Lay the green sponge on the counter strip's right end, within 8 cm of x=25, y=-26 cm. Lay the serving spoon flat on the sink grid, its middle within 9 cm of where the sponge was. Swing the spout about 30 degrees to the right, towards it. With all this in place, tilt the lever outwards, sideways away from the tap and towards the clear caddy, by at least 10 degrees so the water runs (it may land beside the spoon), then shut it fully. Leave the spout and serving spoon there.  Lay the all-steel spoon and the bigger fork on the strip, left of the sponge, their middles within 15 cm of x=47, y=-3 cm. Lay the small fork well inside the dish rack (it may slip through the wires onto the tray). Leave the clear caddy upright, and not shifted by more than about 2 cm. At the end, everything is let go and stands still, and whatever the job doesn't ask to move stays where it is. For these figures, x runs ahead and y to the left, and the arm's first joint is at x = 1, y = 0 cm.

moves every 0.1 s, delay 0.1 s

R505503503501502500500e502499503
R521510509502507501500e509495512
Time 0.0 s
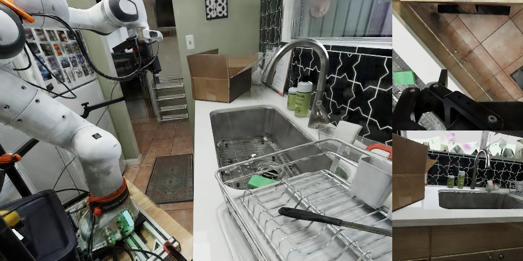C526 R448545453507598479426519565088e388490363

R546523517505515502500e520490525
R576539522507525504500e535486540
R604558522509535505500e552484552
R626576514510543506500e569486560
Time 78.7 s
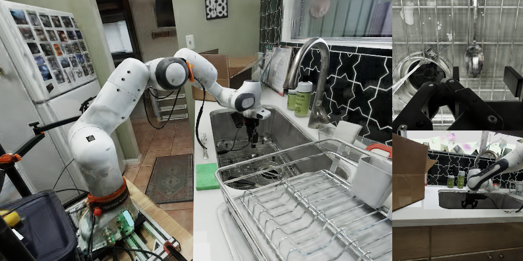C526 R561644480500600499499501600060e468528423

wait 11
R501514500
R504526500
R505527501
R507532502501499499492
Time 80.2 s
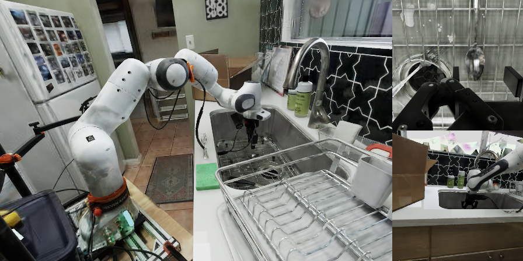C526 R560647479499600499499501600060e469529423

R511532505501498498492
R512530506502498498493
R513527507502498498500
R513521507502498498500
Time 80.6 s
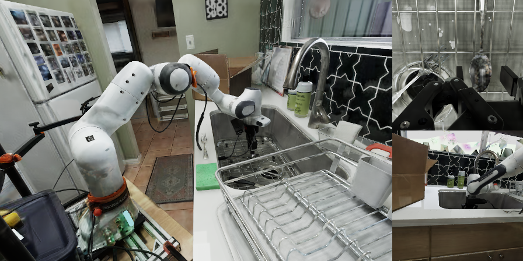C526 R559654478498600498499502600052e471533424

R513518507501498497500
R512515507501498497500
R511515507501498497500
R511515507501499497500
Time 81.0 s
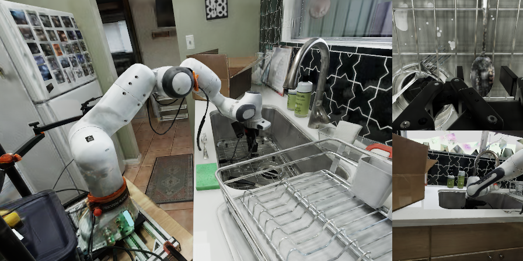C526 R560658478498600499499501600051e472536424

R511516506501499497500
R511516506501499497500
R510514506501499498500
R510510506501499498500
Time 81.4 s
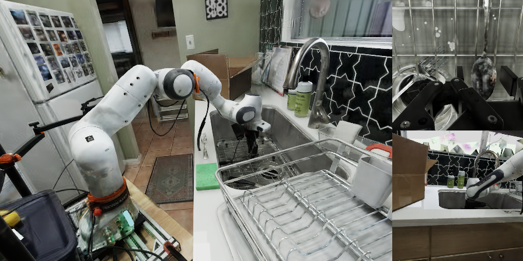C526 R560661478498600498499501600051e473537425

R510508506501499498500
R510506506502499498500
R510506506501499498500
R509506506501499498500
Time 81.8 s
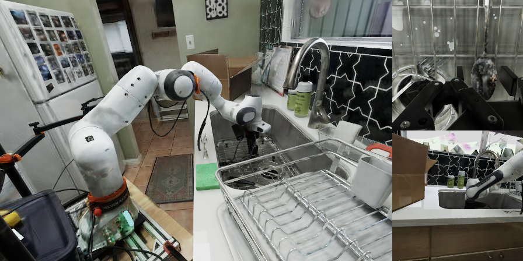C526 R561662478498600499499501600051e473538425

R508506505
R506505504
R504503502
R502501501
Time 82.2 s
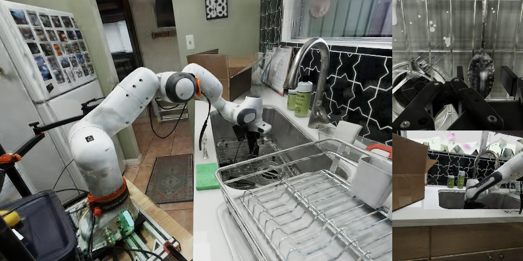C526 R562663480499600499498501600051e474540425

R501499500500499499460
R500498499500500500460
R499498499500500500460
R498498498500500500460
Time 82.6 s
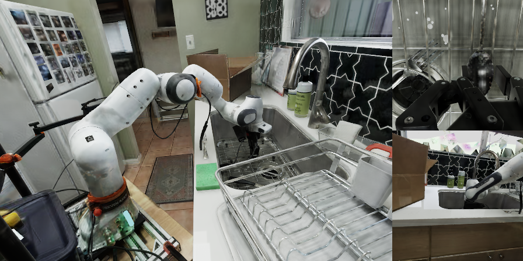C526 R563664480500600500497500600036e474541425

R498499498500500500468
R498499498500500500468
R498499498500500500468
R498499498
R498499498
R498499498
R498499498
R498499498
R498499498
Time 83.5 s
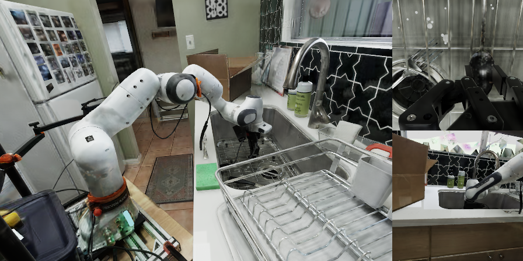C526 R563664480500600500497500600031e474541425

R498499498
R498499498
R498499498
R499499499
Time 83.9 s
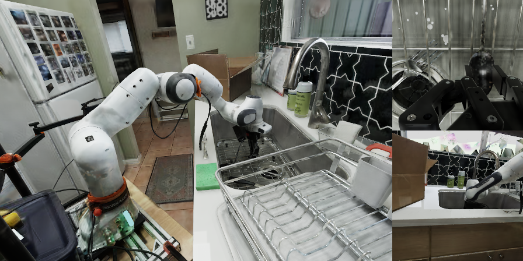C526 R563664480500600500498500600031e474541425

hold
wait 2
R499483499
R499466499
R496448498499503500490
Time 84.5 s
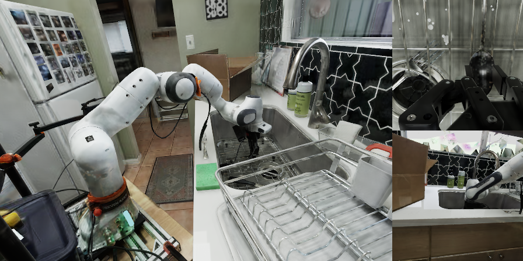C526 R563662480500600500497500600031e473539425

R492435496499508501490
R486434494499515501490
R481438493499522501490
R477445493499526501490
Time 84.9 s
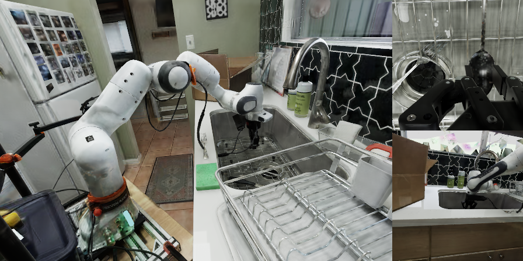C526 R563647479500600501502499600031e470531423

R474449494499528501490
R472451495499529501490
R471452495499530501490
R470452496500530501490
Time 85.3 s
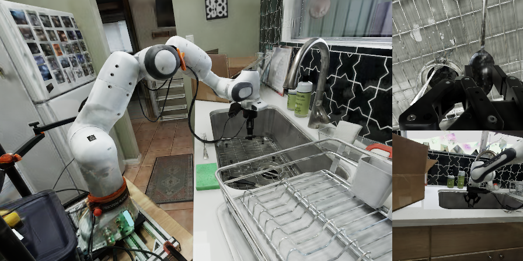C526 R557629477500600500529500596031e462517420

R469452496500530501490
R466453496500529501490
R465454496500529501490
R462456496500529500490
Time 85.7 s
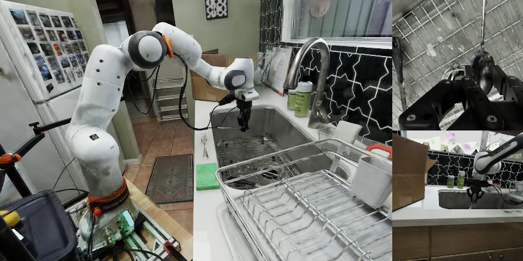C526 R550617475500600500551500586031e454508417

R461457496500530500490
R458460495500529500490
R457462494499529500490
R456466494498528499490
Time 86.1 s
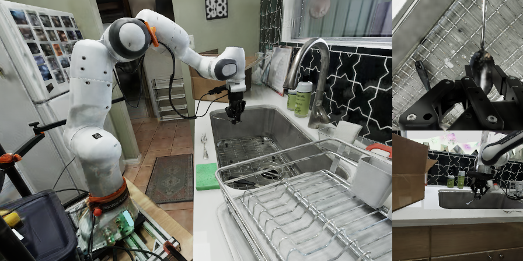C526 R538604474499600501575500566031e444499411

R455470494498528499490
R466478495498521499490
R465482495498521499490
R464485494498523498490
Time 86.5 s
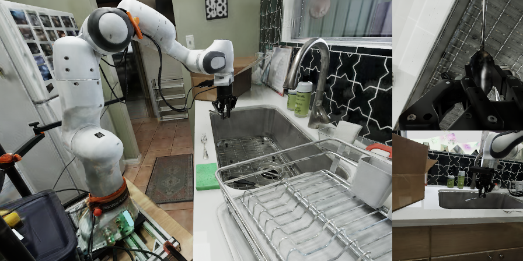C526 R525596473498600501588501547031e435492404

R472488496498519498490
R468490497499520498490
R465493498499522498490
R472494499499518497490
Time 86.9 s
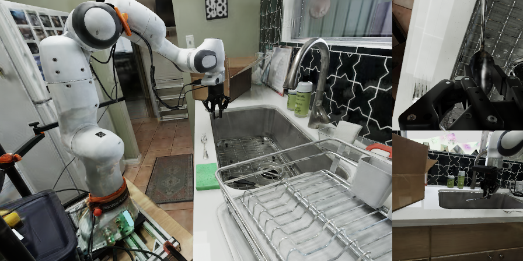C526 R515594471497600500596503529031e429489398

R470500501500520497490
R470504502500521496490
R476505503500518496490
R482510504500513496490
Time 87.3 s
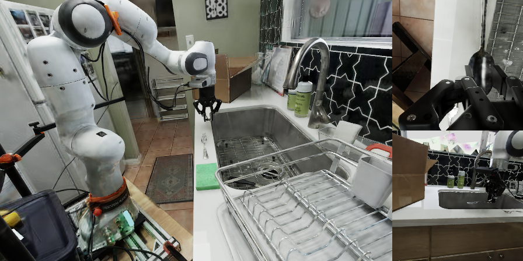C526 R504596469496600499599504511031e425487393

R489512505501508496490
R494513506501506495490
R497511507501504496490
R500507508500504496490
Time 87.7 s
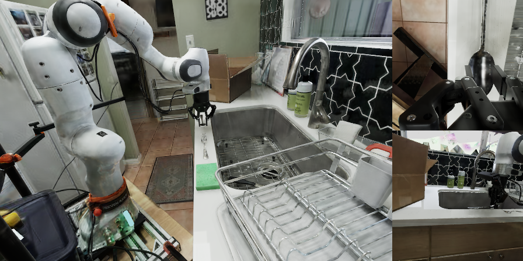C526 R497602468496600499600504504031e423486391

R503504509501503496490
R506502510501503496490
R508502510501503496490
R509503510500503496490
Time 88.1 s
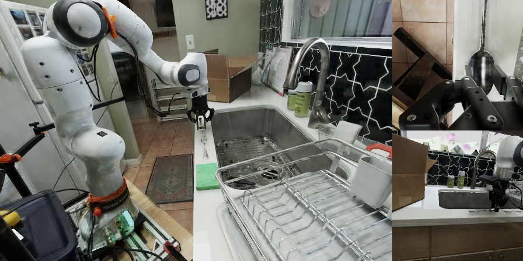C526 R495605467496600499600504503031e423486391

R509504511500502496490
R510504512500502496490
R511503512500502496490
R511501512500502496490
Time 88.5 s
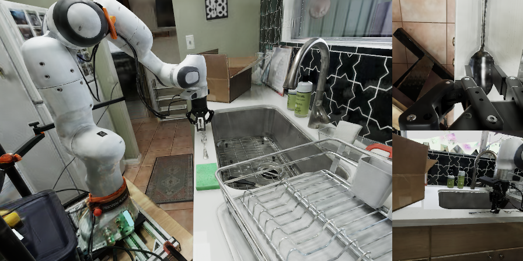C526 R495607467497600500600503503031e423486391

R512499512500502496490
R512498513500502497490
R512497513500502497490
R512497513500502497490
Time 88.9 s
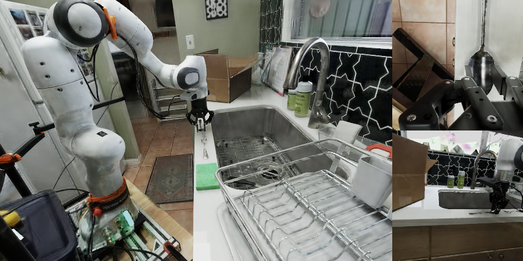C526 R495608467497600500600503503031e423486391

R511498512500502497490
R509498509
R506499506
R504500503
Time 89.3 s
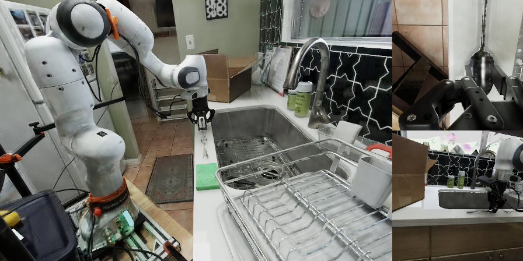C526 R497607469500600500600500502031e423487393

hold
hold
R499499498
R498499498
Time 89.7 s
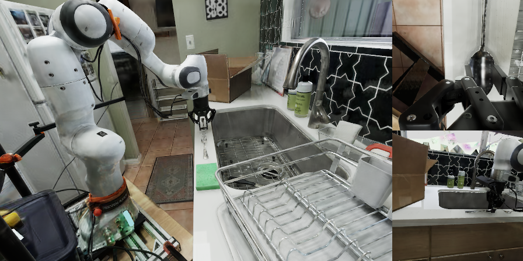C526 R498608470500600500600500501031e424487394

R498499498
R498499498
R498499498
R498499498
R498499498
R498499498
R498499498
R498499498
R498499498
R498499498
R498499498
R498499498
R499500498
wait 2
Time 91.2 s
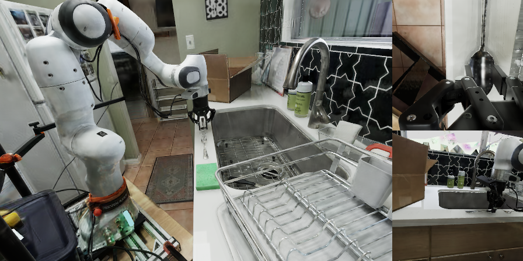C526 R498607470500600500600500501031e424487393

hold
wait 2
R501499500500500500525
R501498500500500500525
R503482500500500500525
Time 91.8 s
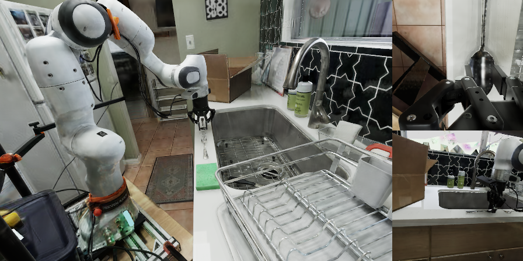C526 R497607470500600500600500501035e423487393

R504467499500500500518
R518462496500497500509
R531464492500495500500
R539472490500493500500
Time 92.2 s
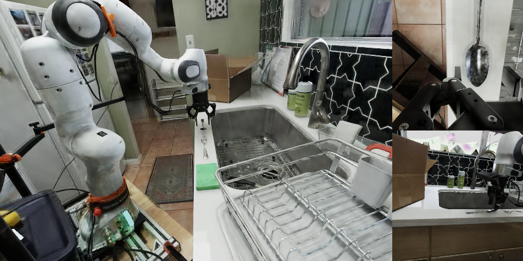C526 R498601469500600500600500502056e422486391

R545489488500491500500
R547503489499489500500
R549514491499488501500
R550523493498488501500
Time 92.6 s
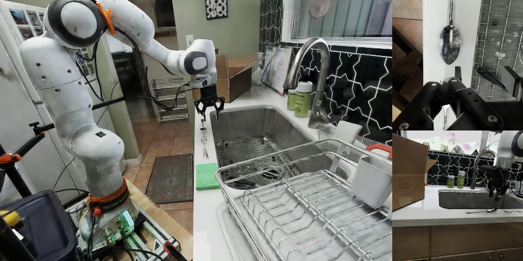C526 R510594463501600501599499511056e424486390

R550529496499489501500
R550532498500489501500
R539526504501492501500
R539527504502492501500
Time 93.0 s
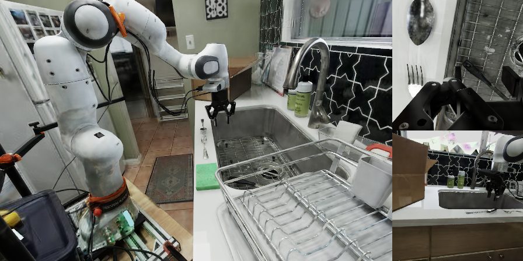C526 R521600458500600498598500521056e430488395

R541529504502491501500
R545532502502490500500
R538527503502492500500
R539530502502492500500
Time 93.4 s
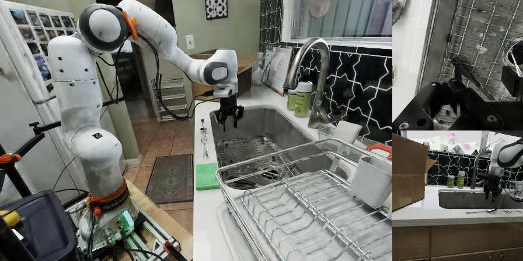C526 R530606456500600498596501529056e436491401

R540531502502491500500
R545534500502490500500
R537529502502492500500
R539531502502492500495
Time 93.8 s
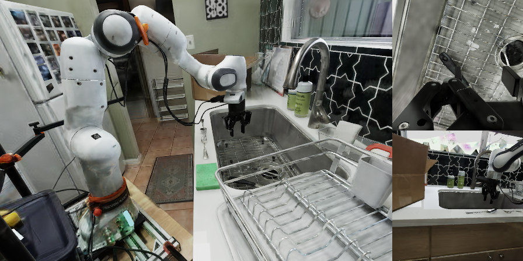C526 R538612453500600498593501537056e442495405

R540533502502491500495
R544536501502490500500
R536531503502492500500
R538533502503492500500
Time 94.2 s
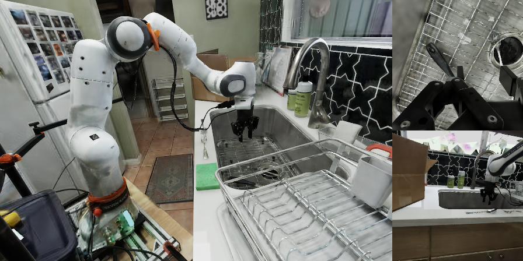C526 R547619450500600497590501544050e449500409

R539535502503491500500
R544538500503490500500
R536532502503492500500
R537535501503492500500
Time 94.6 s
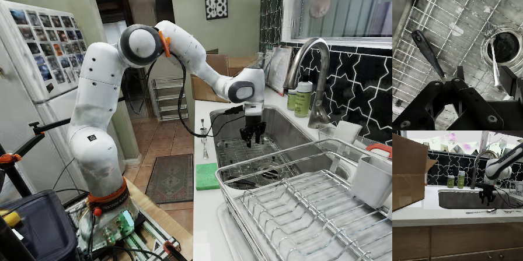C526 R554625447500600497586502551050e455505411

R539536501503491500500
R543539499503490500500
R535533501503493500500
R534534500503494500500
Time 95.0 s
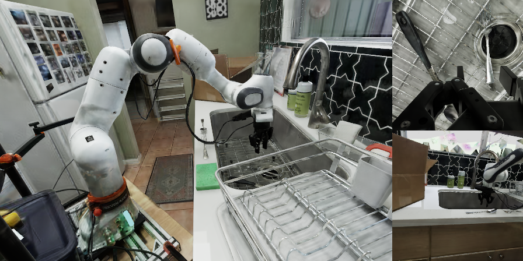C526 R563631444500600497582502558050e462511412

R531533501504496500500
R530531501504496500500
R527530501504497500500
R523526503504497500500
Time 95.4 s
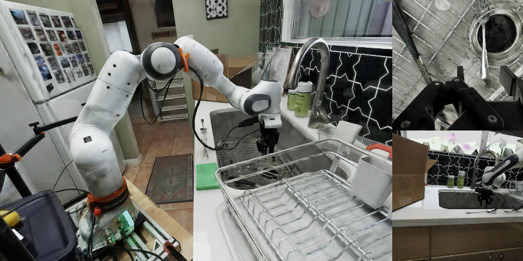C526 R571638441500600497579502562050e468518412

R519524504504498500500
R516522504504499500500
R514521504503499500500
R513521503503499500500
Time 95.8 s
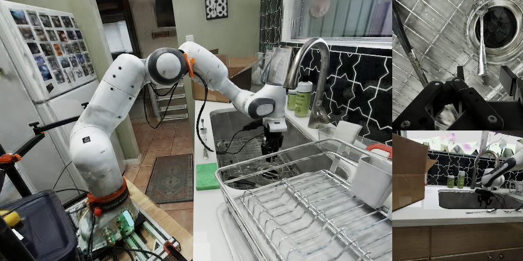C526 R574641439500600497578502563050e471522412

R513521503504499500500
R512521503504499500500
R512520503504500500500
R511518505504500500500
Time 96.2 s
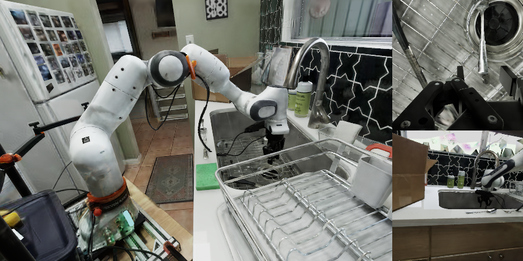C526 R576643438500600497578502563050e472524412

R510517507504500500500
R508515508504499500500
R507514508504499500500
R507514508504499500500
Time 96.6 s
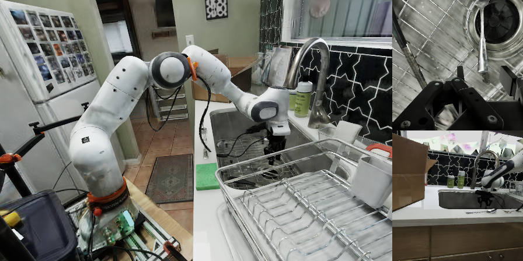C526 R577644437500600497578502563050e474525412

R507514508504499500500
R507513506
R505510503
R503505502
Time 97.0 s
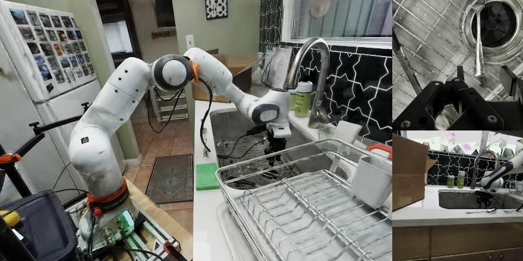C526 R578647439500600499577501563050e475527412

R501500501
R500497501
R499496501
R498497500
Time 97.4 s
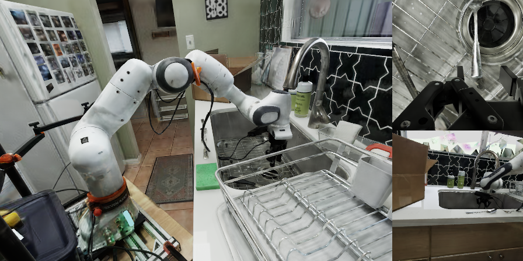C526 R579648439500600500577500564050e476528412

R497498499
R497499499
R497499499
R497499499
R497499499
R497499499
R497499499
R497499499
R497499499
R497499499
R497499499
R497499499
R498498499
R498499500
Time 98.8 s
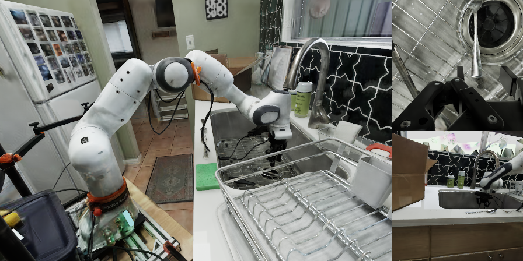C526 R579648439500600500577500563050e476528411

hold
hold
hold
hold
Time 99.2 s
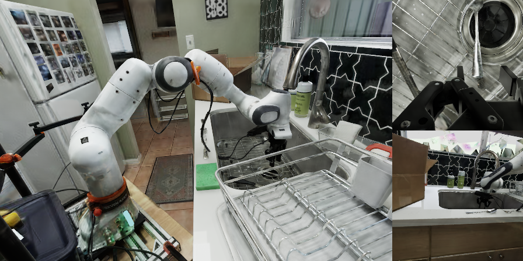C526 R578648439500600500577500563050e475528411

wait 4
R509509493499499500493
R517518487499497500493
R521531484499496500493
R524542484500496500500
R522545490500497499500
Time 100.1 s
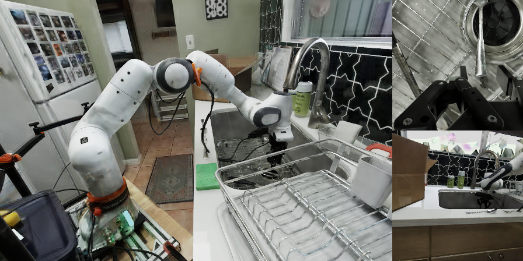C526 R579651436499600500576501565043e477530411

R519544497
R517532503
R517520506502499498500
R516510506502499498500
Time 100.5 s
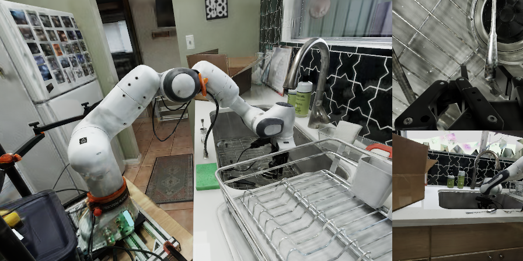C526 R580661433497600498575503566042e480536411

R516506505502499497500
R514505504
R513506503
R511507502
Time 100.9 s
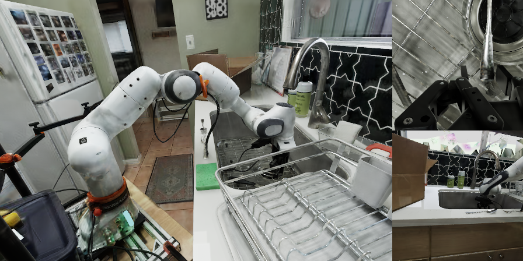C526 R581661434498600499575502566042e481538411

R509507501
R505505501501500499460
R502502501500500500460
R500499502500500500460
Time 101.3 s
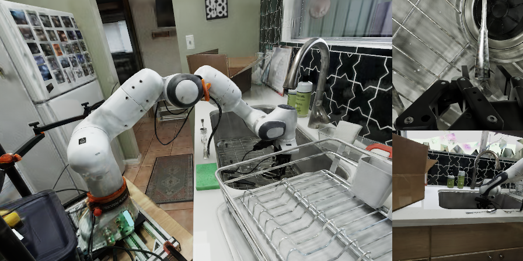C526 R584663434500600500575500567040e482540410

R499497502500500500470
R498497501500500500479
R498498500500500501480
R498498499500500501480
